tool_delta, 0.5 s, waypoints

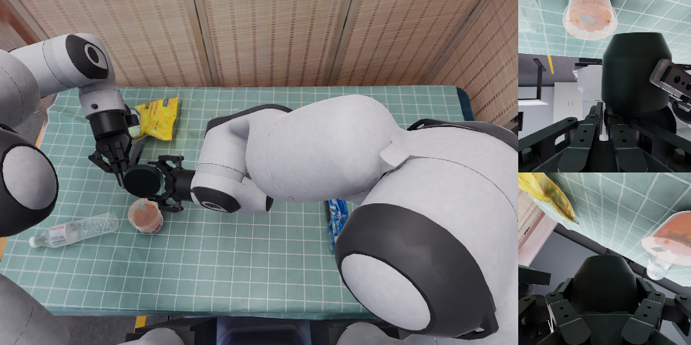R -289 707 276, -91 33 23, -5 48 -87, 70. L -328 655 259, 25 42 -87, 97 -5 26, 4. Camera 850, -2 92 39, 100 2 0

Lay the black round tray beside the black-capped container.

R499499502498499498460 L498492493504497498496
